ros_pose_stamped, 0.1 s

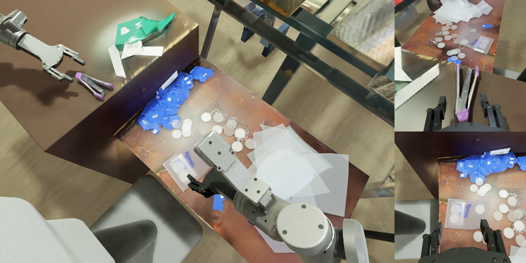R 342 -70 290, 0 71 -71, 100 0 0, 61. L 306 403 242, 31 -81 -50, -93 -37 1, 55. Camera 272 -121 773, 24 23 -94, 68 -73 0
right_pose: {position: {x: 0.3419, y: -0.0702, z: 0.2901}, orientation: {x: -0.654, y: -0.653, z: -0.270, w: 0.269}}
right_gripper: {position: 0.0611}
left_pose: {position: {x: 0.3060, y: 0.4031, z: 0.2416}, orientation: {x: 0.717, y: -0.486, z: 0.412, w: 0.284}}
left_gripper: {position: 0.0554}

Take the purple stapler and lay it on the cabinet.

right_pose: {position: {x: 0.3418, y: -0.0700, z: 0.2902}, orientation: {x: -0.654, y: -0.653, z: -0.270, w: 0.269}}
right_gripper: {position: 0.0618}
left_pose: {position: {x: 0.3058, y: 0.4077, z: 0.2703}, orientation: {x: 0.715, y: -0.485, z: 0.415, w: 0.284}}
left_gripper: {position: 0.0559}
